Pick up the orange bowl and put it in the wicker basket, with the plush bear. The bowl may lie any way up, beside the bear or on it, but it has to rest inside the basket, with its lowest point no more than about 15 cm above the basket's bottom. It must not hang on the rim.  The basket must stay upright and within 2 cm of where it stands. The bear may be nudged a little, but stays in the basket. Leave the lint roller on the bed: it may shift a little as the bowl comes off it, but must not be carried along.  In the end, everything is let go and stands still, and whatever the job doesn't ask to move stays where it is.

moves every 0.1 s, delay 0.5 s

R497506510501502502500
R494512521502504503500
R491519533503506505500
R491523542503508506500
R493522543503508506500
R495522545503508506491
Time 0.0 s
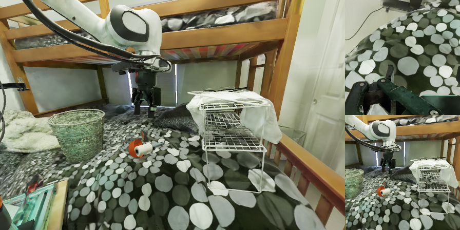C517 R470540362487597479428505569089e392440301

R495522546504509507491
R495522548504510507492
R497516539503508505500
R497517540503508505489
R495517542503508506489
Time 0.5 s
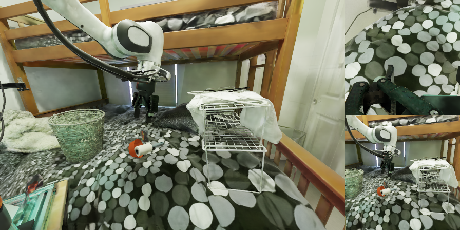C517 R465547372480596483432499573088e396440305

R494520547504509507489
R496516539503507505500
R496518540503508505489
R495519542503509506489
R494520547503509507490
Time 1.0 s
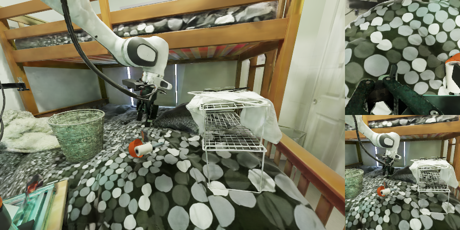C517 R462555385471595489439490578076e404443312

R496516539502507505500
R496518541502508505489
R496519543503509506489
R494520547504510507489
R496516539503508505500
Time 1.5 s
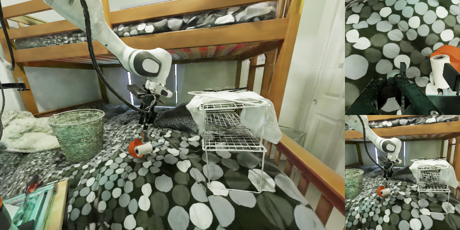C517 R458562398463593496446483583057e411446319

R496518540503508506490
R495519543503508506490
R494519546503509506492
R494520546503509506494
R495519544503508506494
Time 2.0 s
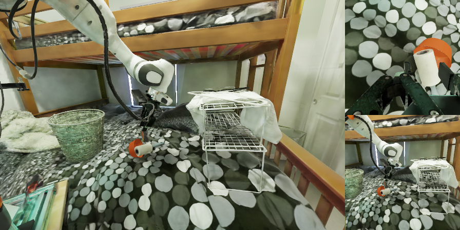C517 R454569410456590502455476586046e417451326

R496517539503507506494
R499513533502506505500
R500510528501506504500
R500507525501506503500
R500505523501505502500
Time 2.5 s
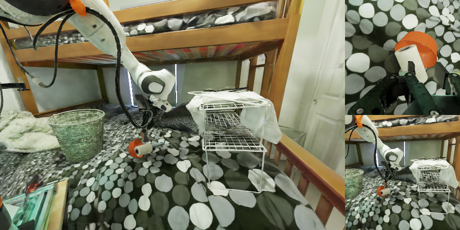C517 R451576423450586509464470588032e423457332

R500504521501504502500
R500503519501504502500
R500503518501504502500
R500504518501504502500
R500504517501504502500
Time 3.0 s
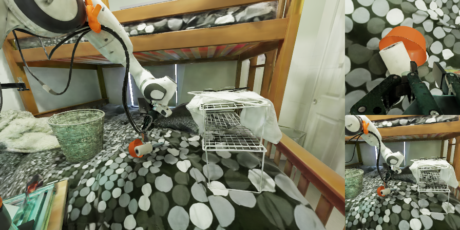C517 R449582431446583514470466589029e427463337

R501502515501504501500
R501501512501503501500
R502499510
R502498509
R502498509
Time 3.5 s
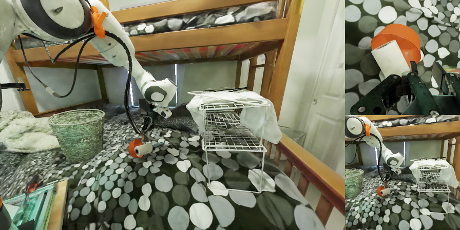C517 R448583435445582516473465589029e428465339

R501499509
R501499507
R501500505
R500501503
hold
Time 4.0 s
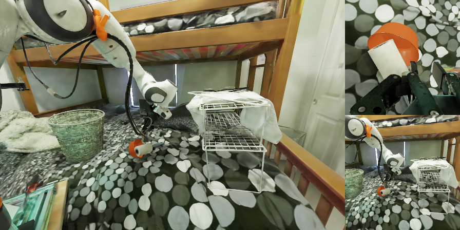C517 R448584436445582517474464589029e429466340

hold
hold
hold
hold
R495511502
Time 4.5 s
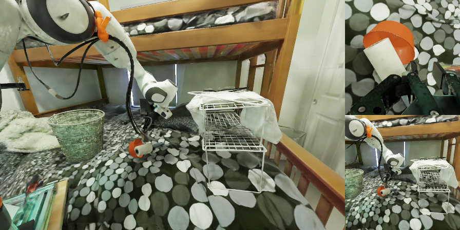C517 R448584438445581518476463590029e429467340

R490523505
R485536507500499501500
R481543507
R486535505500498502500
R487530504
R489523505501498502500
R490518505502498501500
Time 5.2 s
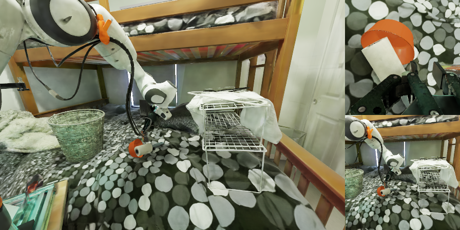C517 R447587439445581518476463590029e430468342

R490515505502497501500
R490514504502497500500
R491512503502497500500
R492510502503498500500
R495507501503498500500
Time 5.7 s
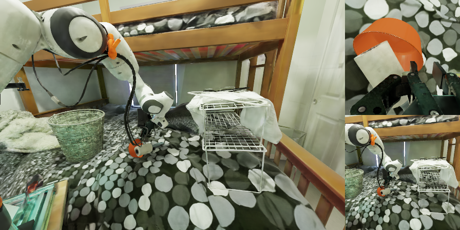C517 R441599441443580517477465591029e432474346

R496506500502498500500
R495506499502497500500
R494506499502497500500
R493507500502497500500
R494506499502498500471
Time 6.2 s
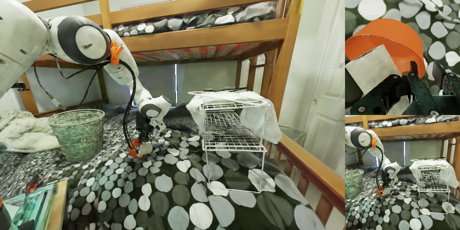C517 R437604443442580517477464591029e432477348

R496504499502498500471
R498502498502498500473
R499501498502497500482
R500500498502497500492
R500500498502497500495
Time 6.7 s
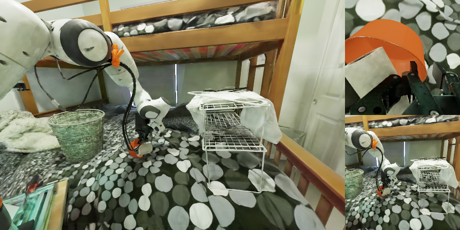C517 R435606443442580516477464590028e432478349

R500500498502498500495
R500500498502498500495
R500500498
hold
hold
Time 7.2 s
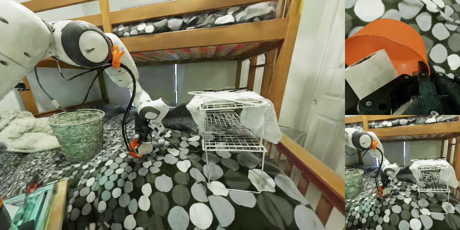C517 R435607443442579516476464590006e432478349

hold
hold
hold
hold
hold
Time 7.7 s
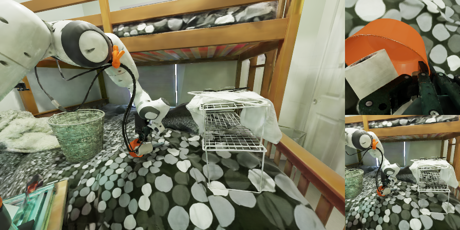C517 R435607443441579516475463590006e432478349

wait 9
R494495495
R489491492
R481484488
R474478484
R468472478
R465468474
R465461471500496496495
R465456469501492493495
R469447470503489491495
R472440471503487489495
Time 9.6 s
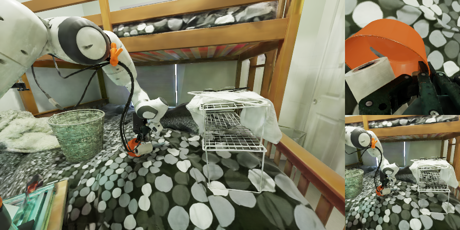C517 R430605443440578517475461589006e430476348

R481432475504485488495
R488427477504483487495
R493422478503481487495
R495420478503480486495
R496420480503479486495
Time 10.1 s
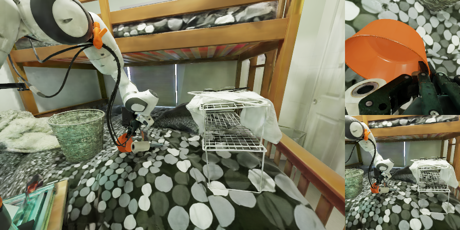C517 R418592438442580515467459585006e423464342

R495420482504479486495
R490422486504479487495
R486423489503480487495
R476430493503480487495
R468437496503480487495
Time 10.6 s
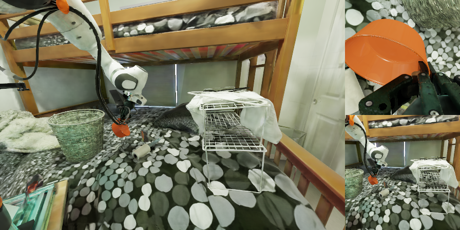C517 R414565437451586511444459572006e410451331

R463453498502482488495
R462466499502484489495
R466477499501487490495
R467486499500488491495
R466491501501488490495
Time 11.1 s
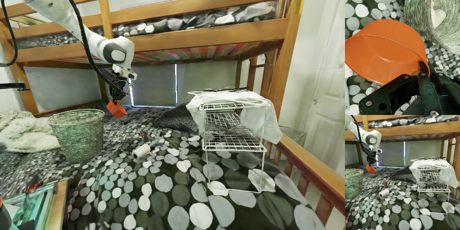C517 R407537436462592509422463551006e398444320

R470494501501490491495
R468497504502490491495
R467499506502490490495
R473501506502492491495
R470502508503492491495
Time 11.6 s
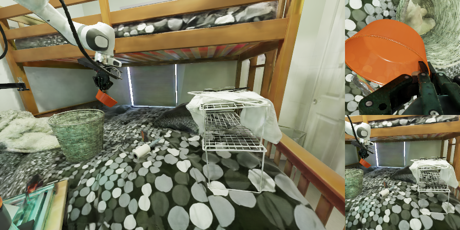C517 R391525439470595507411469533006e392442317

R468504511503492491495
R475505510502494492495
R471506511502493492495
R470506513503493492495
R478504512502495494495
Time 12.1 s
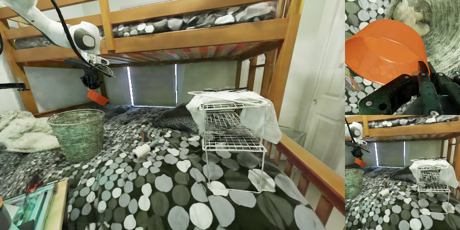C517 R376524441477597507404476517006e389442317

R477504511502496494495
R480503511502497495495
R481503511502497495495
R486502509501499495495
R489502509500500496495
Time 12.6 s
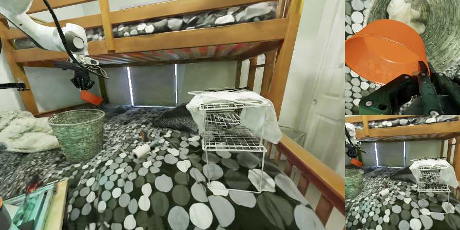C517 R362526443484598509401483504006e388443319

R491501509500502497495
R492501508500502498495
R493501507500502498495
R494501506500502498495
R494501506500503498495
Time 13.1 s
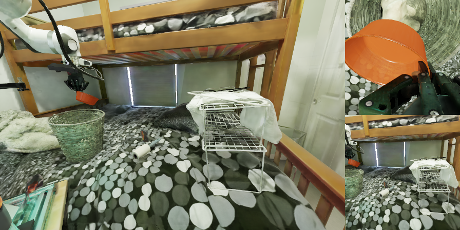C517 R354527445487599510401487496006e387444322

R494501506500503497495
R495501506500503497495
R498500505500503497495
R501500505500502498495
R503499504500502498495
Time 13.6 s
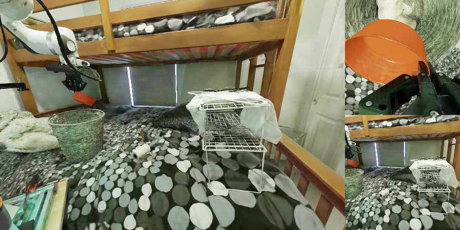C517 R350527447487599510401487496006e388444325

R503499504500502498495
R504500503500502498495
R503500502
hold
hold
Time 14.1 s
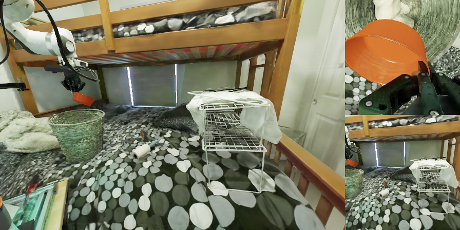C517 R347528447487599510401487496006e388445326

hold
hold
hold
hold
hold
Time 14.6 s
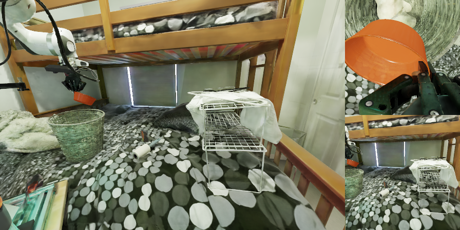C517 R348528448489599510401489498006e388445327

hold
hold
hold
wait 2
R501514496
R501529493
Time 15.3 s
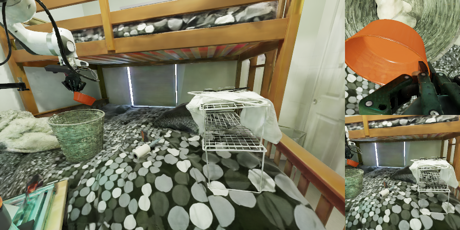C517 R348528448489599510401489498006e388445327

R501528493
R502537493502501500495
R503542494
R504547493503502499495
R505551492502502499495
R506552493502502500495
R505549494503502500495
R505550496503502500495
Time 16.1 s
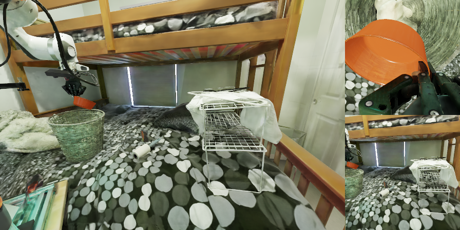C517 R348535446489599508401489498006e389446328

R505550497503501500495
R504542498
R503540499
R502537500
R502531501503501500495
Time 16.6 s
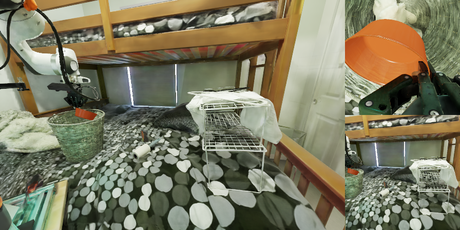C517 R348553443489599508401489499006e390447331

R501528501
R502524501
R502521501
R502518500
R502513500
